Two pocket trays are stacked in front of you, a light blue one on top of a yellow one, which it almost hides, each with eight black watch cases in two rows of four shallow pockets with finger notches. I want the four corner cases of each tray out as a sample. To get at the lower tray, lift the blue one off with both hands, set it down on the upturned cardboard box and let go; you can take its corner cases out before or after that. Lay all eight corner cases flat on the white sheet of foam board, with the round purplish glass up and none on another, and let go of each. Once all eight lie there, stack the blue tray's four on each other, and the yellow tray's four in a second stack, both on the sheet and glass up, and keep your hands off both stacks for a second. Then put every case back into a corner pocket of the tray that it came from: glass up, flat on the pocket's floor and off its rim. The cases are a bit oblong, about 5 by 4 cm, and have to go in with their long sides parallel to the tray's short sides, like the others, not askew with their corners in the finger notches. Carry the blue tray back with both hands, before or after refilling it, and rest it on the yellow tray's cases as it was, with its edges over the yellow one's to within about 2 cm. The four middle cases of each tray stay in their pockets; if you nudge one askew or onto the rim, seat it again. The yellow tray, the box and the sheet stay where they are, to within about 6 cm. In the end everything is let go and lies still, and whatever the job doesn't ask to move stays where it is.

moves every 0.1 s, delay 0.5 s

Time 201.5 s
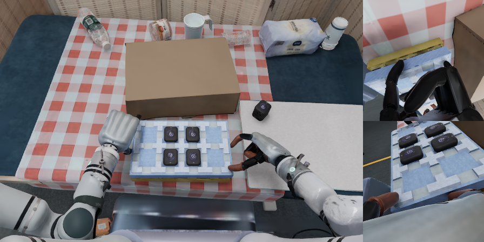C560 R539664316415553503520527594069e616583270 L467664330542589517519473595074e408600276

R489498495499497502500 L511498497499502497500
R489497494499498503500 L511498497499502497500
R489497494499498503500 L511499498500502497500
R489497494499497502500 L511499498500503497500
R489497495499497502500 L511498497500503498500
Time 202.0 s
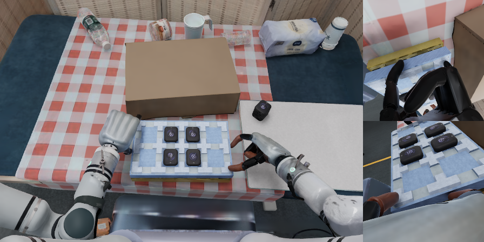C560 R539664316415553503520527594069e616583270 L467664330542589517518473595074e408600276

R489497495499497503500 L511498497499503498500
R490497494499498503500 L511498497499502497500
R490497494500497502500 L511498498499502497500
R489497495500497502500 L511498498500502497500
R489497495499498502500 L511498498500502497500
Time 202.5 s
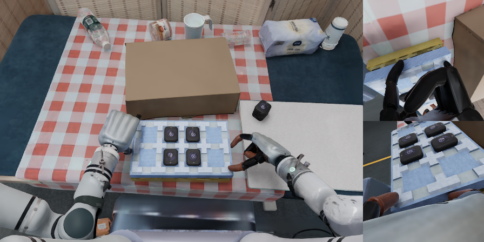C560 R539664316415553503520527594069e616583270 L467664330542589517518473595074e408600276

R489497495499498502500 L511498498500503497500
R489497495499498503500 L511498498500503497500
R489497495499497503500 L511498498500503498500
R489497495499497503500 L511498498500502498500
R489497495500497502500 L511498498499502498500
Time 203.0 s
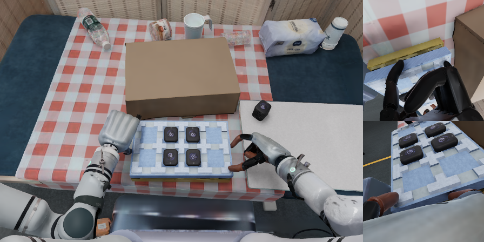C560 R539664316415553503520527594069e616583270 L467664330542589517518473595074e408600276

R489498495500497502500 L511498498499502497500
R489497495499498502500 L511498497500503497500
R490497494499498503500 L511498498500503497500
R489497494499497503500 L511498498500502497500
R489497494499497502500 L511498498500502497500
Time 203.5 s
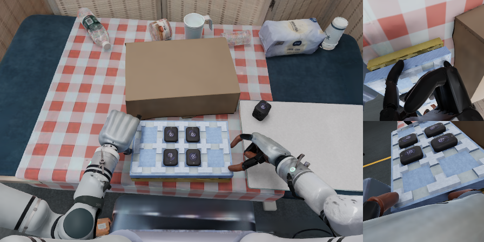C560 R539664316415553503520528594069e616583270 L467664330542589517519473595074e408600276

R489497495499497502500 L511498498500502497500
R489497495499497502500 L511498498499502498500
R489497495499497503500 L511498498499502498500
R489497494499498503500 L511498498500503497500
R490497494500498502500 L511498498500503497500
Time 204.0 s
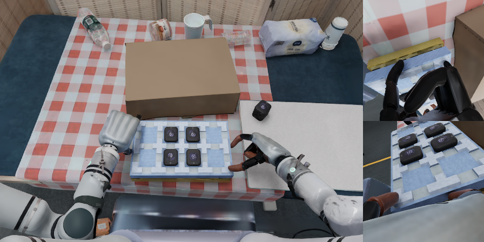C560 R539664316415553503520527594069e616583269 L467664330542589517518473595074e408600276

R489497495500497502500 L511498498500503497500
R489497495499497502500 L511498498500502497500
R489497495499497502500 L511498498500502498500
R489497494499497503500 L511498497500503498500
R489497494499498503500 L511498498499503497500
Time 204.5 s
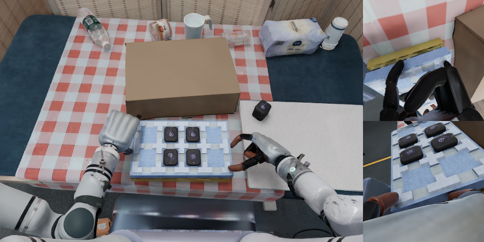C560 R539664316415553503520527594069e616583270 L467664330542589517518474595074e408600276

R489497494499497502500 L511498498499502497500
R489497495499497502500 L511498498500502497500
R489497495499498503500 L511498498500502497500
R489497494499498503500 L511498498500502497500
R489497494499497502500 L511498497500502497500
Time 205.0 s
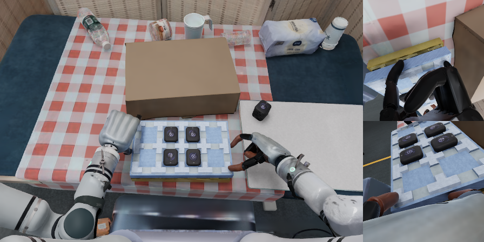C560 R539664316415553503520527594069e616583270 L467664330542589517519473595074e408600276

R489497495499497502500 L511498497500502497500
R489497495499497503500 L511498498499503497500
R489497494499498503500 L511498498499503497500
R489497494500497502500 L511498498500502498500
R494499496499497502500 L506499499500502498500
R499501497499498503500 L501500500500502497500
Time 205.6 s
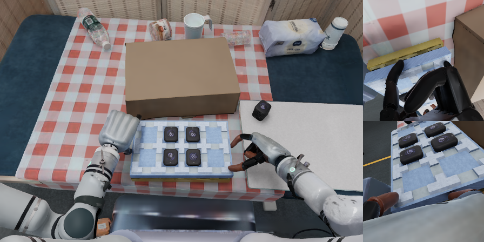C560 R539664316415553503520527594069e616583270 L467664330542589517518473595074e408600276

R508501498 L492500500500502498500
R516501498 L484499499
R516498504502496496480 L471497497
R510495508503494494480 L465495495
R502495506502496497491 L476497497
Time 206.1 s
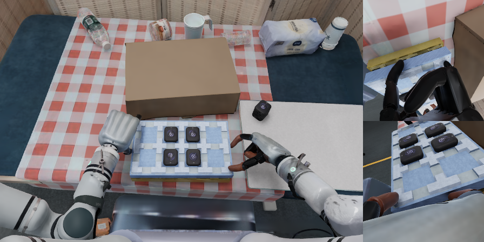C560 R540664316414552502519528594069e616582269 L467664330543589517519473595074e407599276

R504496509503495495500 L478494497
R507496513505491493500 L473489495
R507496515505492493500 L470490496
R508497514505492493500 L473488495
R507497514506491493500 L472483495
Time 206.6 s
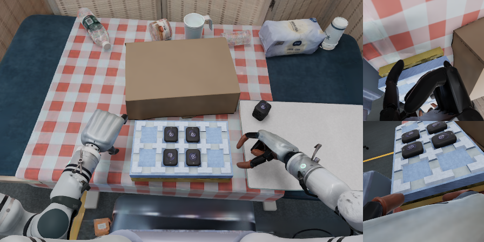C560 R544663317416554498514526596053e619576269 L456663330545588516520473594074e400592274

R508498515506491492500 L470483496
R508498517506490491500 L483491497
R510497521507488490500 L494498498
R511497523508487488500
R511498522509486488500
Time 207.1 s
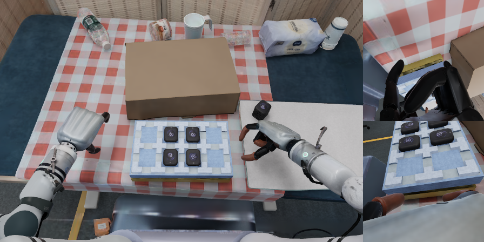C560 R548662322423564491503517598053e618570274 L444657328545588516520473594074e393582272

R511498521508486489500
R512499522508487489500
R511498523508487488500
R511499522508487488500
R511499522508487489500
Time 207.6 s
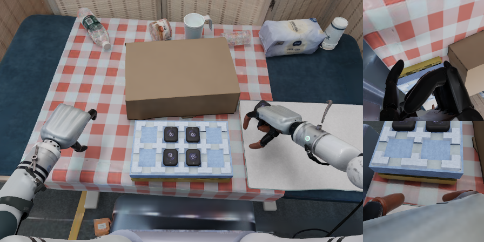C560 R552661332439578485485507599053e616564279 L438654328544588516520473594074e389576271

R512500521508487489500
R512500522509486488500
R512501522509486488500
R511502521508486488500
R510502519507488489500
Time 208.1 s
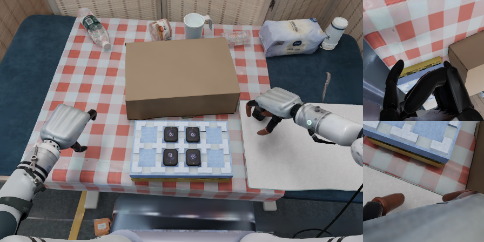C560 R558660342459590485462499593053e613559284 L438654328544588516520473594074e389576271

R506501513505492493500
R504502510504493494500
R505502510504493494500
R504501511504494495500
R504502509503495496500
